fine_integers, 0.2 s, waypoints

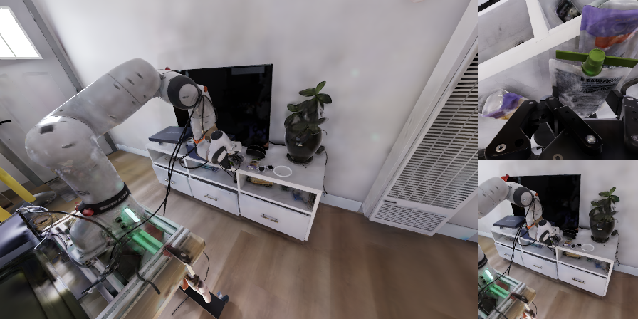R 687 -94 531, 58 3 -81, 31 92 25, 62. Camera -98 -589 1121, 72 44 -54, 48 -87 -7
68689,-9360,53056,5002,24799,2028,6183

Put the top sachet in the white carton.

68007,-8219,60713,4206,25822,1777,2180
